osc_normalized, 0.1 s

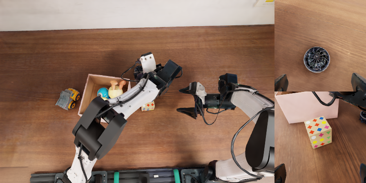R 290 -158 105, 19 89 -42, 96 -25 -9, 83. L 437 -19 88, 71 24 -66, 33 -94 1, 75. Camera 67 27 788, 37 -1 -93, -4 -100 0

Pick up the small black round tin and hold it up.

[-0.001, 0.002, -0.005, 0.001, 0.008, -0.001, -0.82, 0.000, -0.002, 0.000, -0.002, 0.001, -0.004, -0.60]
